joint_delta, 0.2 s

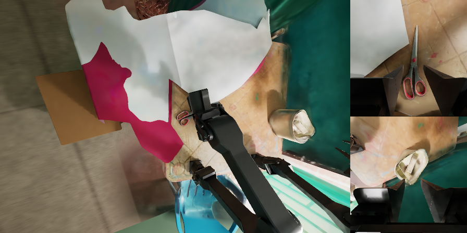R joints -56 70 84 -88 -13 -126, 154 -360 254, 33 -9 -94, 89 -29 34, 35. L joints 16 92 56 -52 22 87, 278 215 56, 14 -35 -93, -94 -33 -1, 44. Camera 298 445 515, -7 -25 -97, 2 -97 25

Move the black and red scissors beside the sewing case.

R500500500500500500501 L506512490497508544501
